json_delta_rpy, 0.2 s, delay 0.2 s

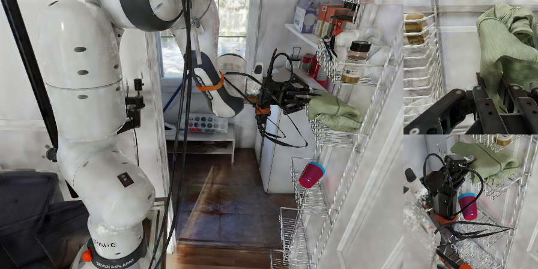R 568 307 357, 97 -23 -4, -3 4 -100, 21. Camera 164 -384 673, 6 84 -53, 100 -7 1

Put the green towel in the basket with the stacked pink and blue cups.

{"arm": {"position": {"x": -2.4, "y": -1.6, "z": 8.9}, "rotation": {"roll": 0.8, "pitch": -2.8, "yaw": -4.1}, "grip": 0.00}}
